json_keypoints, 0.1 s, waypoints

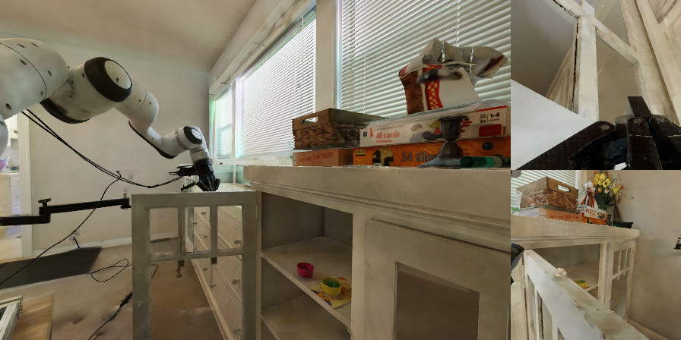R 634 358 246, 11 -41 -90, 97 24 0, 0. Camera 192 -462 394, 64 77 -3, 77 -64 0
{"arm": {"points": [621.5, 407.4, 354.9, 624.7, 355.2, 246.4, 644.1, 360.0, 246.5]}}

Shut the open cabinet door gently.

{"arm": {"points": [619.9, 406.0, 358.3, 622.6, 354.5, 249.4, 642.0, 359.4, 249.4]}}
